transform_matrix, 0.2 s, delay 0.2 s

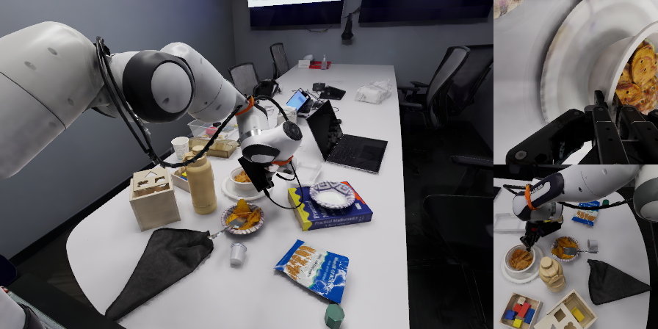R 749 -73 55, 27 49 -83, 41 72 56, 9. Camera 22 -399 620, 77 38 -52, 41 -91 -6
matrix: -0.868 0.414 0.273 0.749 0.496 0.718 0.488 -0.073 0.006 0.559 -0.829 0.055; gripper: 0.009

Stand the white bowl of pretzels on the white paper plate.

matrix: -0.869 0.404 0.286 0.755 0.495 0.702 0.511 -0.072 0.006 0.586 -0.810 0.043; gripper: 0.030
